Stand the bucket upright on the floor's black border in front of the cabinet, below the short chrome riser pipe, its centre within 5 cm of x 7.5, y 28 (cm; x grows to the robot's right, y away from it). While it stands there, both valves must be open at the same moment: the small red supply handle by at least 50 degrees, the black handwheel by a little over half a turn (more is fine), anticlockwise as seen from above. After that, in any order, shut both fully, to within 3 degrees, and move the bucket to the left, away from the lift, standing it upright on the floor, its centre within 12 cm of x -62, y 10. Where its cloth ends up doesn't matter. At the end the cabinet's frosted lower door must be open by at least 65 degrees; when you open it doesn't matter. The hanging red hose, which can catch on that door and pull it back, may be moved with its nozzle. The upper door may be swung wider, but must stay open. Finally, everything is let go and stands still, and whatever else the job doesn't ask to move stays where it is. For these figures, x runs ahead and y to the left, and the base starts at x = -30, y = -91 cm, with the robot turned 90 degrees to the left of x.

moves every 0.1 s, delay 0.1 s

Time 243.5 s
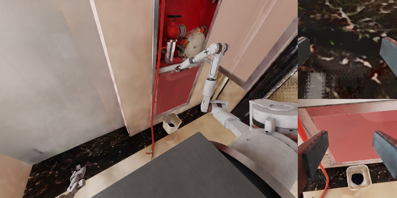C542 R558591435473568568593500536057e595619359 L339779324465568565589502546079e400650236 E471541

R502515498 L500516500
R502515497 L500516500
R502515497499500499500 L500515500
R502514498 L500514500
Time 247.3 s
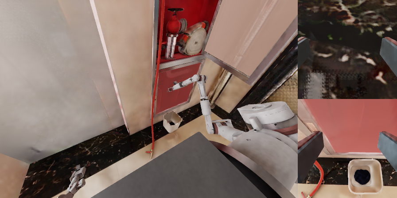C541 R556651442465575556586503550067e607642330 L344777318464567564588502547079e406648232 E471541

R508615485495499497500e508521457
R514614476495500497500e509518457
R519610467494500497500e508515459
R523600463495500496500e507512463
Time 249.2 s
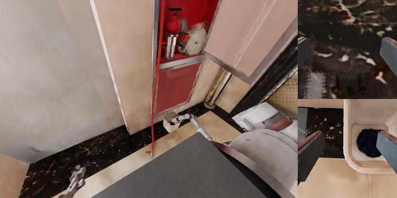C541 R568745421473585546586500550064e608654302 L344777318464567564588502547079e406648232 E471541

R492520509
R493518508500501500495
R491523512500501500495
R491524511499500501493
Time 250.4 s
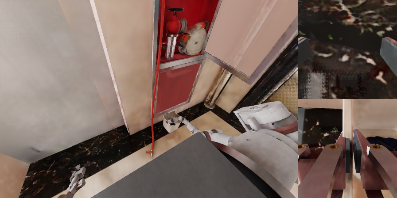C541 R561765433475585547586498550004e593649322 L344777318464567564588502547079e406648232 E471541

hold
hold
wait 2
R500489500
R500478500
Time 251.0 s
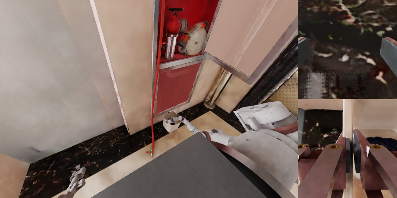C541 R561764433474585546587499549004e594649321 L344777318464567564588502547079e406648232 E471541

R501476500
R501475500
R501486501
R501498501
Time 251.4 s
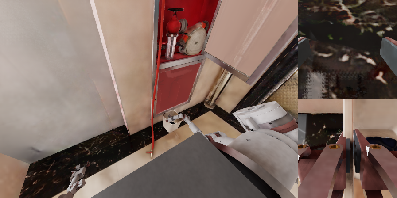C541 R560755431474585545587501549004e597651315 L344777318464567564588502547079e406648232 E471541

hold
hold
hold
hold
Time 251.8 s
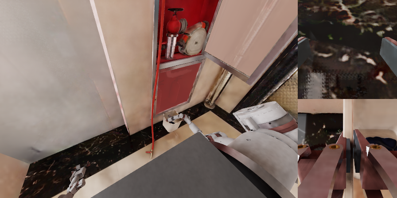C541 R560755430474586545587501549004e598651315 L344777318464567564588502547079e406648232 E471541

hold
hold
hold
hold
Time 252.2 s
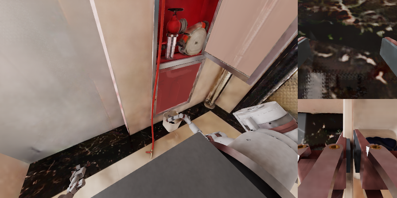C541 R560755431474586545587500550004e598652313 L344777318464567564588502547079e406648232 E471541

R493493488
R487486477500498500497
R485485473
R491493481
R492493481500498500497
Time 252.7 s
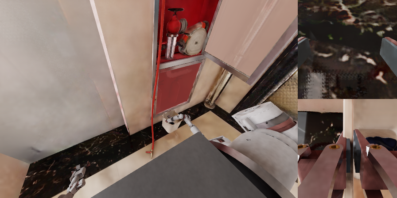C541 R556750423473585545586500551004e600654306 L344777318464567564588502547079e406648232 E471541

R487486476
R485486472500498500497
R491493481
R490493483
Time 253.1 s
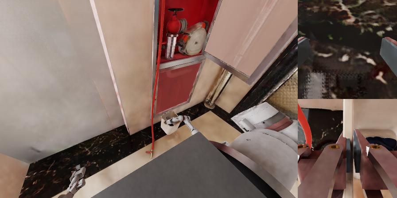C541 R551744414472585544585500553004e602656297 L344777318464567564588502547079e406648232 E471541

R483489476500498500497
R481489472
R489495483
R487497484500498500497
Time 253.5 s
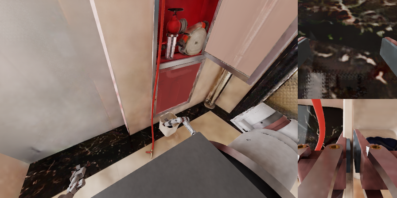C541 R544740405471585543583500555004e602658290 L344777318464567564588502547079e406648232 E471541

R480495478500496500497
R477495475500495500497
R486498485
R485500486500498501497
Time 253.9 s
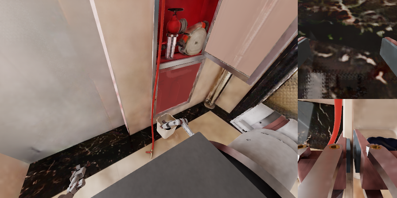C541 R536737397469585542580500560004e601658284 L344777318464567564588502547079e406648232 E471541

R478500479500497500497
R475500476500496500497
R483500485
R483501485500497500497
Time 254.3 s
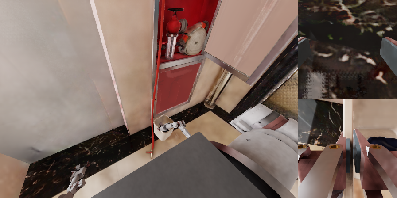C541 R528737389466585541578500563004e598659280 L344777318464567564588502547079e406648232 E471541

R477500479500496500497
R474500476500496500497
R482501484
R482500485499497500497
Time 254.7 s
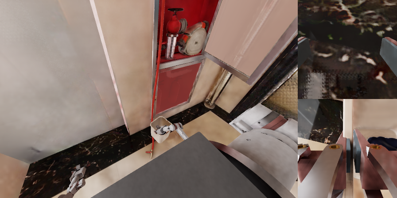C541 R519737381465585539574500567004e596659276 L344777318464567564588502547079e406648232 E471541

R476500480500496500497
R474500478500496501497
R483501484
R483500485500497500497
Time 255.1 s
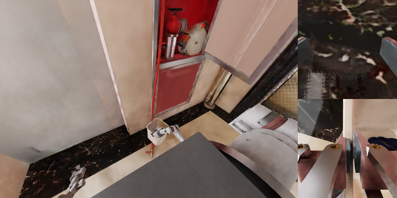C541 R510737374462585537571501571004e592659273 L344777318464567564588502547079e406648232 E471541

R476500479500496500497
R474501477500496500497
R483500485
R482500485500497500497
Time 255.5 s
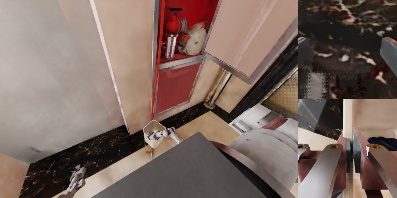C541 R501736366461585535567500574004e588659270 L344777318464567564588502547079e406648232 E471541

R475501480500496500497
R473501477500496500497
R482500485
R482501486499498500497
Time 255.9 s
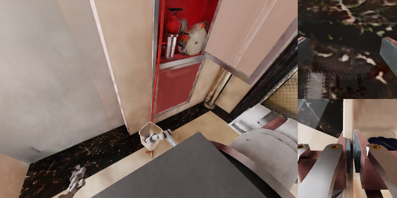C541 R492736359459585534563500578004e584659267 L344777318464567564588502547079e406648232 E471541

R475502481499497500497
R472501478500496501497
R482501485
R482502486500498500497
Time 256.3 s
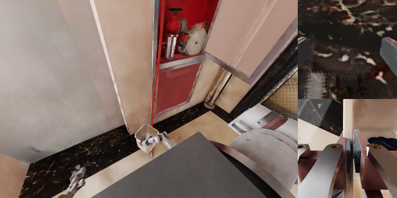C541 R483737352457585531560500580004e579659265 L344777318464567564588502547079e406648232 E471541

R475502481500497500497
R471502478500496500497
R481501486
R482501487499498500497
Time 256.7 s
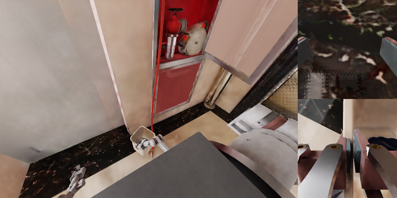C541 R474737344456585530556500583004e575658263 L344777318464567564588502547079e406648232 E471541

R475502482499497500497e491500503
R471502480500496501497e490500504
R481501487501497500497
R482502487500498500497
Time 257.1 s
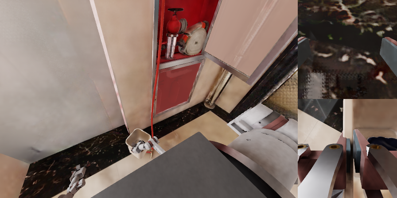C541 R464738338455585528553500585004e570658263 L344777318464567564588502547079e406648232 E471541

R474502481500497500497
R472502479500496500497e489500507
R481501486e497502511
R483503488500497500497
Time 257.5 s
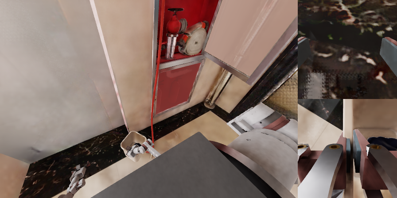C541 R454738330454585526549500587004e565657264 L344777318464567564588502547079e406648232 E471541

R476506483500496500497
R473506480500496500497
R476513481
R479521483e488499512
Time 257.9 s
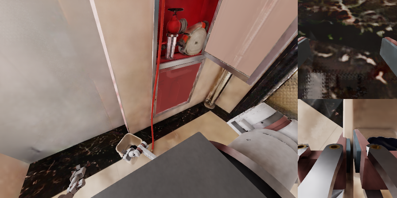C541 R445742324453585524545500589004e560656266 L344777318464567564588502547079e406648232 E471541

R482521484e489499515
R487524489
R489530490
R493524492
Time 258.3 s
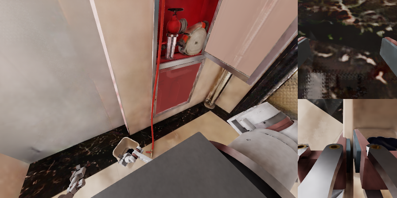C541 R438752318453585524545500589004e555655270 L344777318464567564588502547079e406648232 E471541

R497524496
R498529499e490498519
R501522499e494499517
R502512500
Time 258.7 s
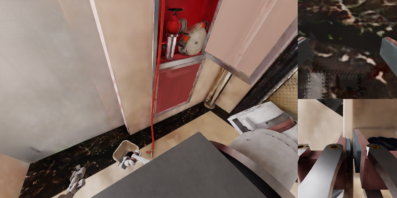C541 R436762316453585523545500589004e550654275 L344777318464567564588502547079e406648232 E471541

R499508500
R500509499
R501505499
hold
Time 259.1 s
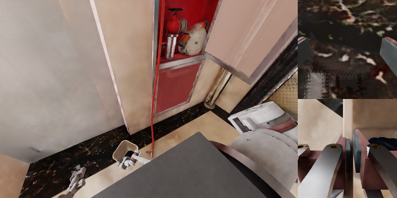C541 R435765317452584524543498590004e548653277 L344777318464567564588502547079e406648232 E471541

R500501499499501500540
R500501500499501500540
R500501500500500500532
R501501500500500500513
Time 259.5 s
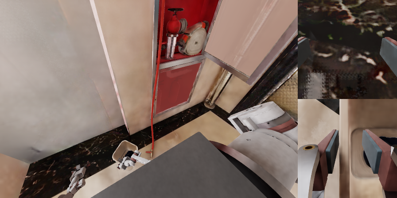C541 R435765317452584524544499590036e548653277 L344777318464567564588502547079e406648232 E471541

hold
hold
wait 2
R506490496
R511479494
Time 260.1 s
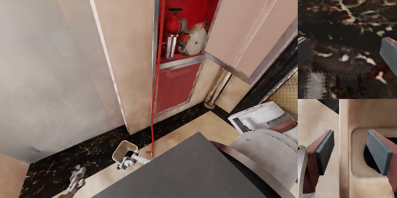C541 R435764317452584524544500590042e549654277 L344777318464567564588502547079e406648232 E471541

R512475494e529510491
R514476493e528509493
R515478493500499500519
R514478493500500500519
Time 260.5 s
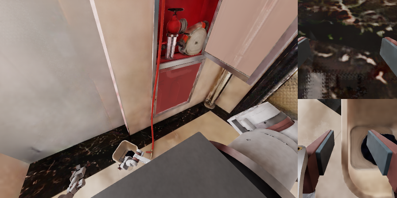C541 R441753314452584524544500590045e560657272 L344777318464567564588502547079e406648232 E471541

R513477493500500500529
R513477493500500500519
R507486497501500501512
R501497499e505502504
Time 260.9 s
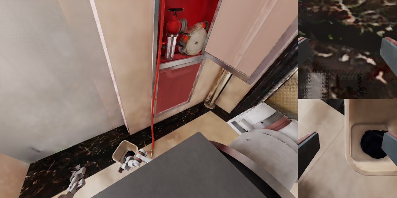C541 R446744311452584523544500590075e567658267 L344777318464567564588502547079e406648232 E471541

Re502502506
hold
hold
hold
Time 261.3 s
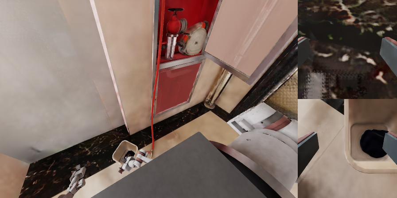C541 R447744311452584524544500590076e569659268 L344778318464567564588502547079e406648232 E471541

R500500502499501501500e501501501
R502498506496505503500e505501502
R506495514493509506500e511502502
R509492523491513510500e517503503
R514488533490517512500e522503504
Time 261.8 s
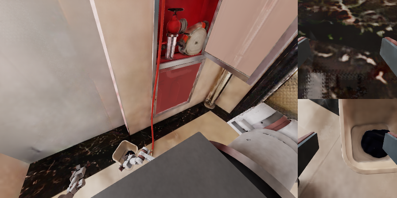C541 R448742315448582522552510585076e572659269 L344778318464567564588502547079e406648232 E471541

R519482542488520515500e526503504
R525475554488523518500e531502505
R532467565488525519500e534501506
R540459575489527521500e536500506
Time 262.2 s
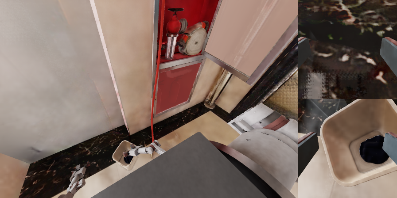C541 R456732335436572527569540560076e584660271 L344778318464567564588502547079e406648232 E471541

R549450582490528523500e538498506
R558441586492527525500e540497506
R567434588494527525500e540495506
R575428586495526525500e540493507
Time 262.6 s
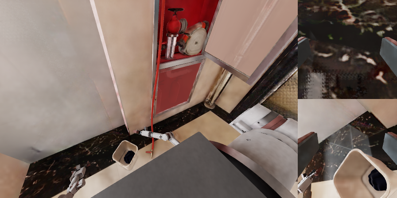C541 R478707371428551547566572522076e600659273 L344778318464567564588502547079e406648232 E471541

R580421580498524525500e539491507
R581418571499521525500e537490506
R578419560500518524500e534489506
R575421550501516522500e531489506
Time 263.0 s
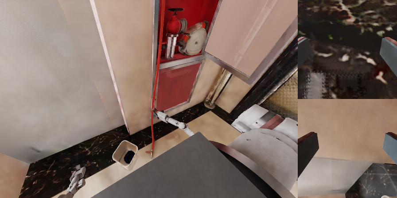C541 R512672404434525570535594500076e616655276 L344778318464567564588502547079e406648232 E471541

R567427539502513519500e528489506
R557436530502510517500e524490505
R546448521502507514500e519491504
R533463513502505510500e514494503
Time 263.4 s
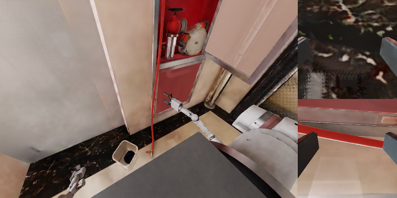C541 R540642421444505583507600498076e627651278 L344778318464567564588502547079e406648232 E471541

R518480507501503505500e508497501
R506494502e503499501
hold
hold
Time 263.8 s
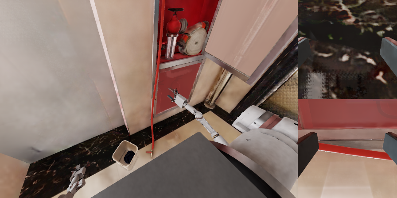C541 R547634423447500585499600499076e630649279 L344778318464567564588502547079e406648232 E471541

hold
hold
R494500510500500500486
R489500520500500499486
R488498523500500500473
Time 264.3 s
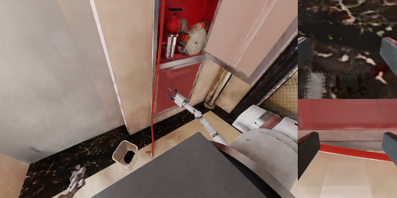C541 R545634426447501585500600499069e629650281 L344778318464567564588502547079e406648232 E471541

R487498523500500501482
R487498523501500500474
R487498522501500500484
R487498523500500500475
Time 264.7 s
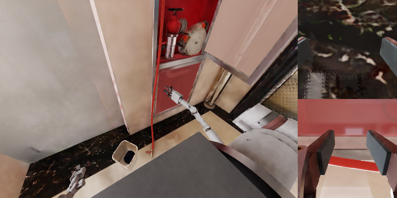C541 R540633436447500585500600500037e621652290 L344778318464567564588502547079e406648232 E471541

R487499523500500500484
R488498523500500501474
R487499522500500500483
R490498517500500500494
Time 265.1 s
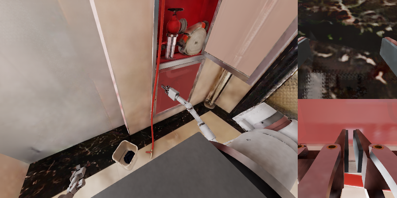C541 R535633446447500585500600500003e615653299 L344778318464567564588502547079e406648232 E471541

R492499512
R493499510
R492499510
R492500504
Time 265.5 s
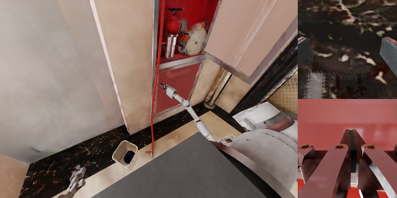C541 R532632452447500585500600499000e610653305 L344778318464567564588502547079e406648232 E471541

R491500497
R491500495
R491500495
R491501495
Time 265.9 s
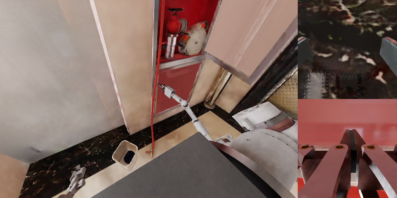C541 R528633451447501585501600500000e607653305 L344778318464567564588502547079e406648232 E471541

R491501495
R498500489500498500500
R505500482500496500500
R508501480500496500500
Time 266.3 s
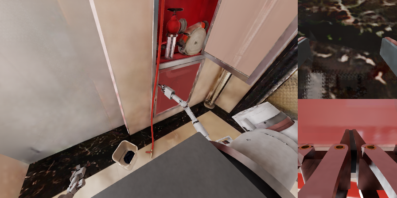C541 R529633448447500585500600500000e608654303 L344778318464567564588502547079e406648232 E471541

R509502481500496500500
R509503481500496499500
R509503481500496499500
R509502481500495500500
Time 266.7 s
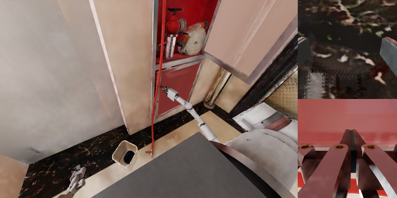C541 R533633441442500582500600500000e619652298 L344778318464567564588502547079e406648232 E471541

R510502481500495500500
R510502482500496500500
R510502482500496500500
R511503482499496500500
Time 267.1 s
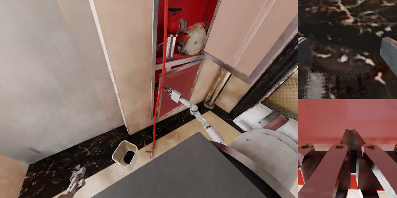C541 R538633434437500578500600500000e626650293 L344778318464567564588502547079e406648232 E471541

R511502482499496500500
R505502489
R500501496
R502501501
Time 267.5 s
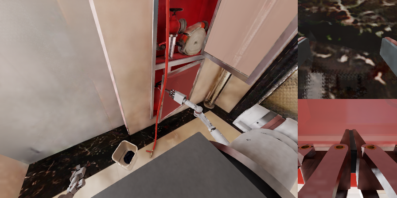C541 R542633428434500576500600500000e629649288 L344778318464567564588502547079e406648232 E471541

R507501504
R508501505
R508501506
R506500504
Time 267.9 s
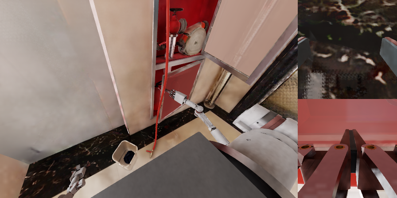C541 R542633429433500574500600499000e629649289 L344778318464567564588502547079e406648232 E471541

R504500498
R503501495
R503502495
R503500496
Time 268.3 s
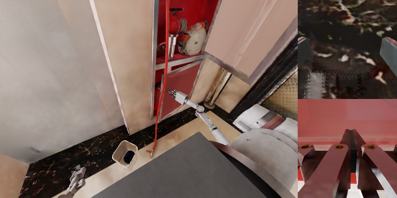C541 R544633428433501574500600499000e630649288 L344778318464567564588502547079e406648232 E471541

R503500496
R503501496
R502501496
R501500497
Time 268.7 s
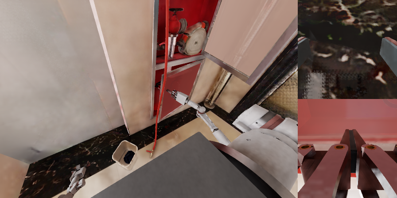C541 R546633427433501574500600499000e631648286 L344778318464567564588502547079e406648232 E471541

hold
hold
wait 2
R489501491500502500500
R477501482500503500500
